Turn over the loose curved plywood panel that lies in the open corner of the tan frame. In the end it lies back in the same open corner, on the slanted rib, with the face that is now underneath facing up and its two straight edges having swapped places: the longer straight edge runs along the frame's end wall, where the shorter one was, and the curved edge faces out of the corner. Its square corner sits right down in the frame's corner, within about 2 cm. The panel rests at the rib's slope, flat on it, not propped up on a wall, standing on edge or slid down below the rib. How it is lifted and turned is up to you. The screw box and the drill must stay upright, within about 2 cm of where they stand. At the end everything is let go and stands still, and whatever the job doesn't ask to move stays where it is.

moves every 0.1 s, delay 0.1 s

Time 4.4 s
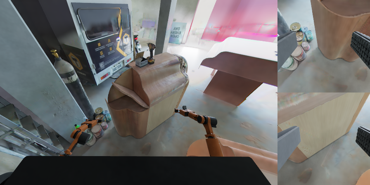C542 R603690395500565576600500499072e606650256 L403704378500566575600500500073e397652238 E500543

B516513498
B516513498
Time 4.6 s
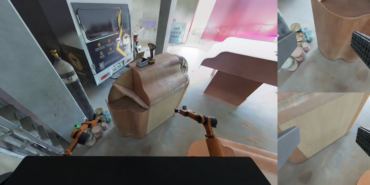C542 R603690395500565576600500499072e606650256 L403704378500566575600500500073e397652238 E500543

B516513498
B516513498
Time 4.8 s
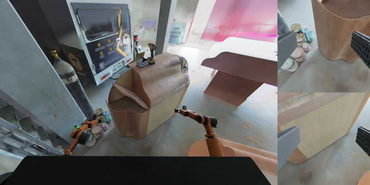C542 R603690395500565576600500499072e606650256 L403704378500566575600500500073e397652238 E500543

B515513498
B515513498
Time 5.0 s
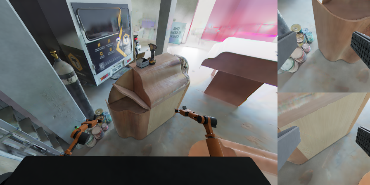C542 R603690395500565576600500499072e606650256 L403704378500566575600500500073e397652238 E500543

B515513498
B516513498
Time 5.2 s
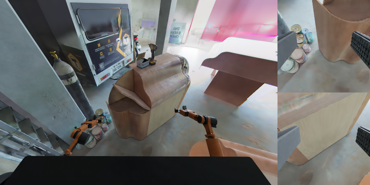C542 R603690395500565576600500499072e606650256 L403704378500566575600500500073e397652238 E500543

B516513498
B516513498
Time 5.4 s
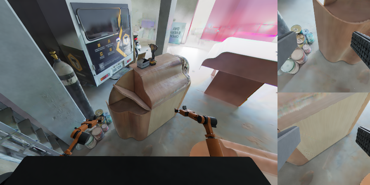C542 R603690395500565576600500499072e606650256 L403704378500566575600500500073e397652238 E500543

B516513498
B515513498
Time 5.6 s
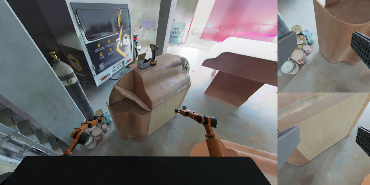C542 R603690395500565576600500499072e606650256 L403704378500566575600500500073e397652238 E500543

B515513498
B515513498
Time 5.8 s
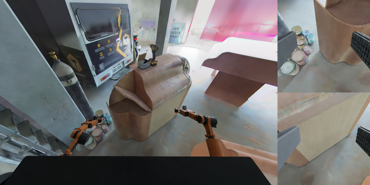C542 R603690395500565576600500499072e606650256 L403704378500566575600500500073e397652238 E500543

B516513498
B516513498
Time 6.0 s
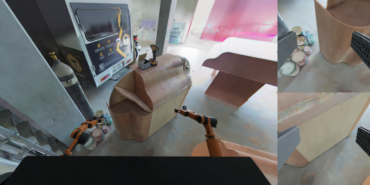C542 R603690395500565576600500499072e606650256 L403704378500566575600500500073e397652238 E500543

B516513498
B516513498
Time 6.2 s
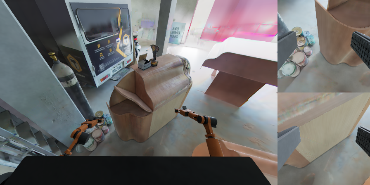C542 R603690395500565576600500499072e606650256 L403704378500566575600500500073e397652238 E500543

B516513498
B515513498
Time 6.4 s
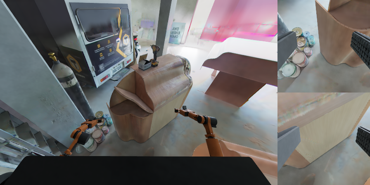C542 R603690395500565576600500499072e606650256 L403704378500566575600500500073e397652238 E500543

B515513499
B515513498
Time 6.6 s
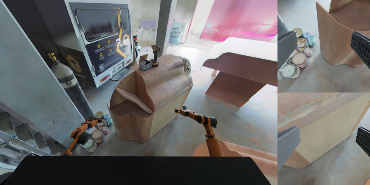C542 R603690395500565576600500499072e606650256 L403704378500566575600500500073e397652238 E500543

B516513498
B516513498
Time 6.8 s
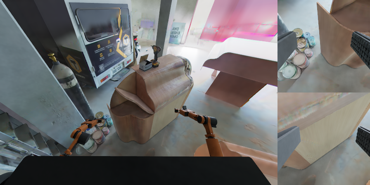C542 R603690395500565576600500499072e606650256 L403704378500566575600500500073e397652238 E500543

B516513498
B516513498
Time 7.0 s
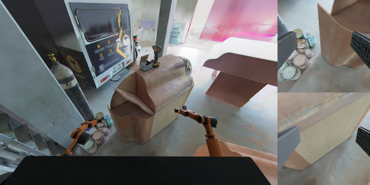C542 R603690395500565576600500499072e606650256 L403704378500566575600500500073e397652238 E500543

B515513498
B515513498
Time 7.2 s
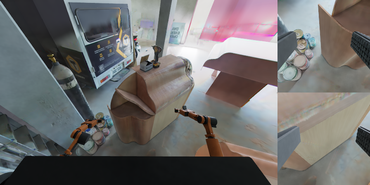C542 R603690395500565576600500499072e606650256 L403704378500566575600500500073e397652238 E500543

B515513498
B516513498
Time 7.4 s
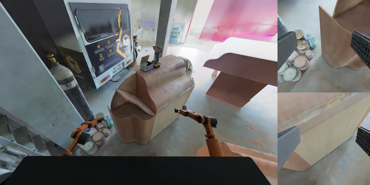C542 R603690395500565576600500499072e606650256 L403704378500566575600500500073e397652238 E500543

B516513498
B516513498
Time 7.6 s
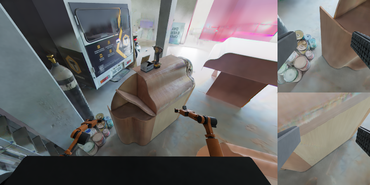C542 R603690395500565576600500499072e606650256 L403704378500566575600500500073e397652238 E500543

B516513498
B515513498
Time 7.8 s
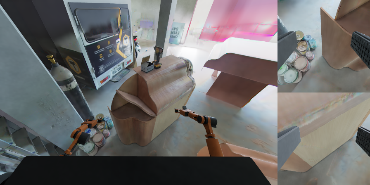C542 R603690395500565576600500499072e606650256 L403704378500566575600500500073e397652238 E500543

B515513498
B515513498
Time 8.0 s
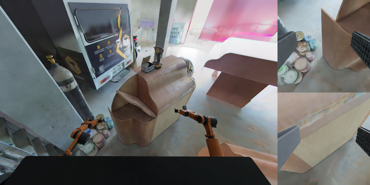C542 R603690395500565576600500499072e606650256 L403704378500566575600500500073e397652238 E500543

B516513499
B516513498
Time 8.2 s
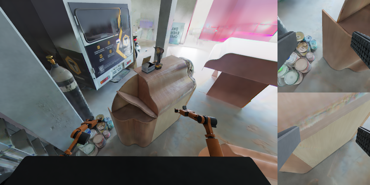C542 R603690395500565576600500499072e606650256 L403704378500566575600500500073e397652238 E500543

B516513498
B516513498
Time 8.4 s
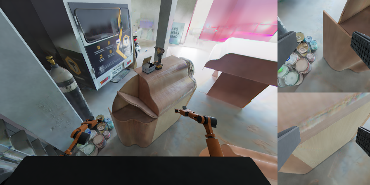C542 R603690395500565576600500499072e606650256 L403704378500566575600500500073e397652238 E500543

B515513498
B515513498
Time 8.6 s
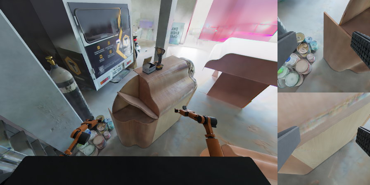C542 R603690395500565576600500499072e606650256 L403704378500566575600500500073e397652238 E500543

B515513498
B516513498
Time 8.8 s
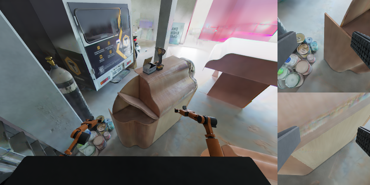C542 R603690395500565576600500499072e606650256 L403704378500566575600500500073e397652238 E500543

B516513498
B516513498
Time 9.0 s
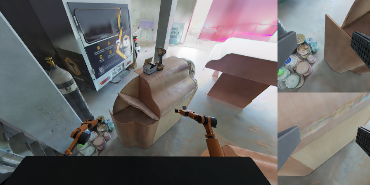C542 R603690395500565576600500499072e606650256 L403704378500566575600500500073e397652238 E500543

B516513498
B515513498
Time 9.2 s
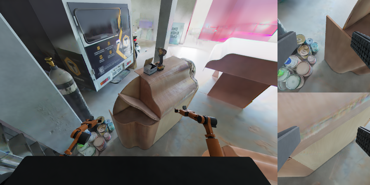C542 R603690395500565576600500499072e606650256 L403704378500566575600500500073e397652238 E500543

B515513498
B511510499
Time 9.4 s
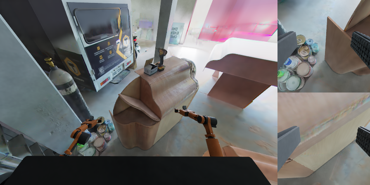C542 R603690395500565576600500499072e606650256 L403704378500566575600500500073e397652238 E500543

B508507499
B504504500
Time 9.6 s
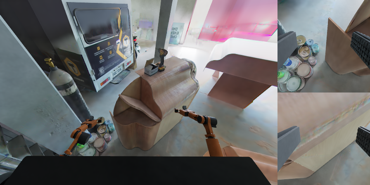C542 R603690395500565576600500499072e606650256 L403704378500566575600500500073e397652238 E500543

hold
hold
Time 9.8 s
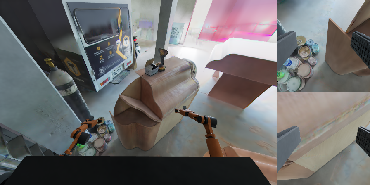C542 R603690395500565576600500499072e606650256 L403704378500566575600500500073e397652238 E500543

hold
R492498498501498498500 L503493505499499498500
R484495495502497497500 L505487510497499495500
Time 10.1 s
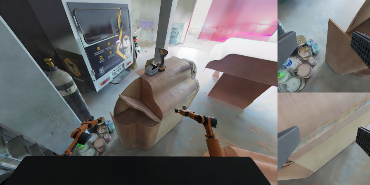C542 R603690395500565576600500500072e606650256 L403704377500567574600500500073e396652239 E500543

R471491490503494494500 L511476518496498492495
R461487486504492492500 L514469524494497489495
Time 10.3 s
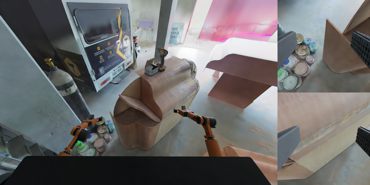C542 R597687393500563577600495504072e604651253 L405700381503570572600494502072e396652245 E500543

R453485483505491490492 L517461530493496487492
R450484482505490489492 L519457533493496486495
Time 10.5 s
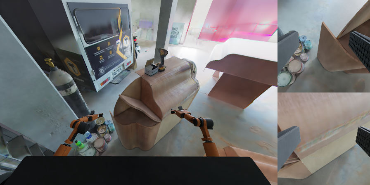C542 R587684390500560580599487510071e601652250 L409693387508573568599484505067e396650255 E500543

R448484482505490489489 L520456534493497485493
R448483482506490489500 L519456534492497485500
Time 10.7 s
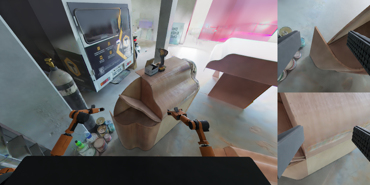C542 R579681387499558581597481515064e598652247 L412686392513575565597477508063e396648265 E500543

R447483481506489489494 L519455534492496486493
R447483481506489489500 L520454534493496486500
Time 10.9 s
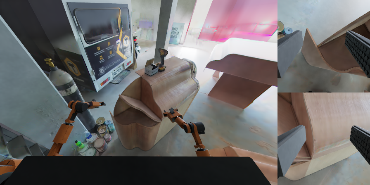C542 R565677383496554584592470523059e593653243 L417675400520578559592465514059e397642280 E500543

R448483482506490490493 L521455534493496485493
R448483482505490490495 L520455534493496485500
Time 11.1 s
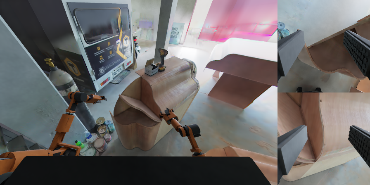C542 R557674380495551586589463528056e590653240 L420668406525578557589458518055e398637289 E500543

R448483482505490489493 L520455534493496485493
R448483483506489489500 L520455534492496485500
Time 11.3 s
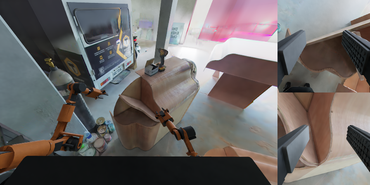C542 R546670377492548587583455532052e586653238 L424659412532578553583450524051e400629299 E500543

R451486488506489489493 L522462533492497485493
R455489493506490489495 L523468532493497485500
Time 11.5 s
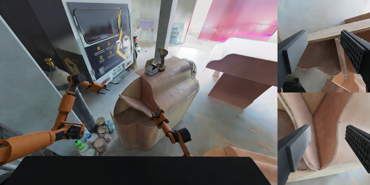C542 R533667372488545588574445538047e583653237 L429649421541577548574441531047e401617310 E500543

R465496505506490489493 L522484528493496486494
R474502516505490490500 L522499523493496486500
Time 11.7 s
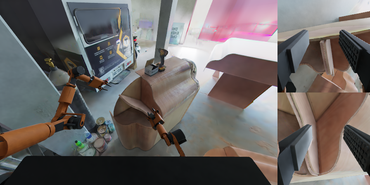C542 R524665373484542589566438541043e582653240 L434646427548575545567435537043e403609316 E500543

R486505520504492492500 L518505517494497489500
R493506518503495494500 L514509512496498493500
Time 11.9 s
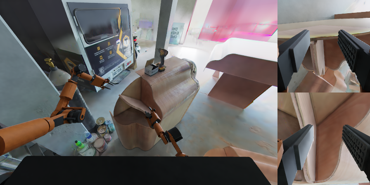C542 R521666377482541589560432543041e583653244 L438648430553573542560432542041e403604320 E500543

R497504510502498497500 L507505506498499497500
R499500503 L502501501
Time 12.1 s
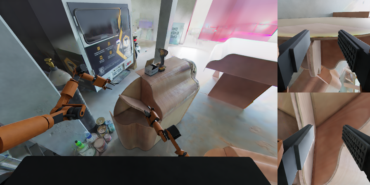C542 R520667379481540590558431543041e584653246 L439650431555573542558431544041e404602321 E500543

hold
hold
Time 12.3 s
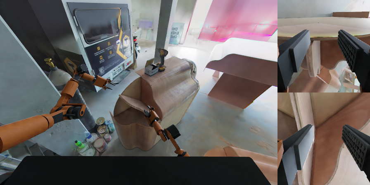C542 R520667380481540590557430543041e584653247 L440650432555572542558431544041e404601321 E500543

hold
R500508500e501507501 L500507500e500508499
R500514500e501514501 L500514500e500515499
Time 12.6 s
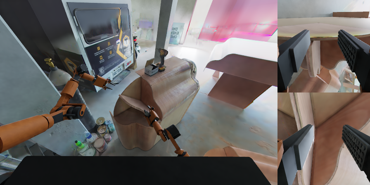C542 R520667380481540590557430543041e584653247 L440649432555572542558431544041e404601321 E500543

R500518500e500518500 L500518500e500519499
R500518500e500518500 L500518500e500519499
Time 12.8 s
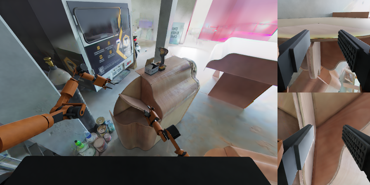C542 R520667380481540590557430543041e584653247 L440648432555572542558431543041e404601321 E500543

R500518500e500518500 L500518500e500519499
R500518500e500517500 L501518500e500519499
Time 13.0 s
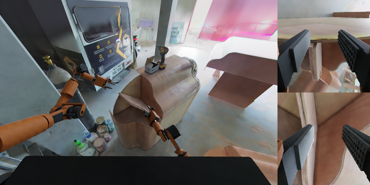C542 R520667380481540590557430543041e584653247 L440648432555572542558431543041e404601321 E500543

R500518500e500517500 L500517500e500518499
R500518500e500517500 L500518500e501519499
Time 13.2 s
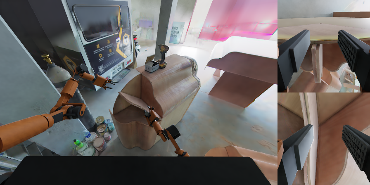C542 R520667380481540590557430543041e584653247 L440648432555572542557431543041e404601321 E500543

R500517500e500518500 L500518500e501519499
R500518500e500518500 L500518500e500519499
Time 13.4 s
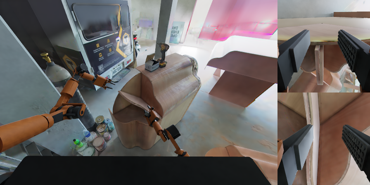C542 R520667380481540590557430543041e584653247 L440648432555572542557431543041e404601321 E500543

R500518500e500517500 L500518500e500519499
R501518500e500517500 L500518500e500518499
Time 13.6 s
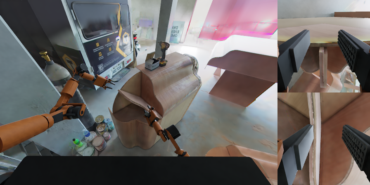C542 R520667380481540590557430543041e584653247 L440648432555572542558431543041e404601321 E500543

R500512500e500511500 L500512500e500513499
R500506500e500506500 L500506500e500507499
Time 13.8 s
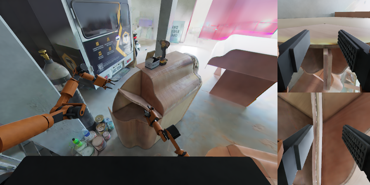C542 R520667380481540590557430543041e584652247 L440649432555572542557431544041e404601321 E500543

R500502500e500503500 L500503500e501504500
R500503500e500504500 L500503500e501505500
